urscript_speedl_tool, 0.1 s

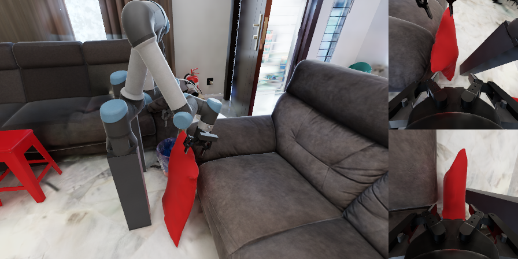R -1 654 806, -33 94 -10, -90 -35 -27, 85. L -135 637 1052, -1 80 -60, -93 -23 -28, 79. Camera 1204, 0 53 85, 100 0 0

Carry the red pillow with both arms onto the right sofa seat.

speedl(in_tool([0.002, -0.002, 0.068, 0.07, -0.01, 0.07]), a=5) # right
rq_move(0) # right
speedl(in_tool([-0.004, 0.001, -0.001, -0.01, -0.02, 0.00]), a=5) # left
rq_move(16) # left
